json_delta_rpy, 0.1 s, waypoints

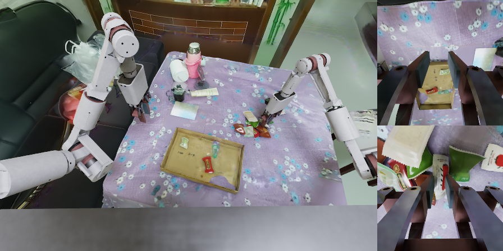R 574 -370 34, 0 0 -100, 45 -89 0, 17. L 498 145 197, 1 -1 -100, 96 -30 1, 30. Base. Head 0 57. Camera 117 1 716, 54 -2 -84, -1 -100 1

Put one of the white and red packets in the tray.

{"right": {"position": {"x": 0.1, "y": 0.0, "z": 0.0}, "rotation": {"roll": 0.3, "pitch": -0.2, "yaw": 0.3}, "grip": 0.16}, "left": {"position": {"x": 0.3, "y": 0.6, "z": -0.1}, "rotation": {"roll": 0.1, "pitch": 0.2, "yaw": -0.2}, "grip": 0.39}, "head": {"pan": 0.0, "tilt": -0.3}}
